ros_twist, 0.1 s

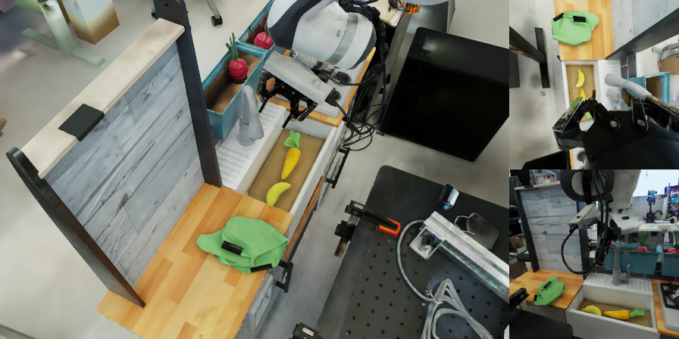R 608 -255 175, 28 29 -92, 96 1 29, 57. Camera 338 324 857, 28 -51 -81, -87 -48 0

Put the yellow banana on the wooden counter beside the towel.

twist: {linear: {x: 0.048, y: 0.039, z: -0.002}, angular: {x: 0.00, y: 0.00, z: 0.00}}
gripper: {position: 0.057}
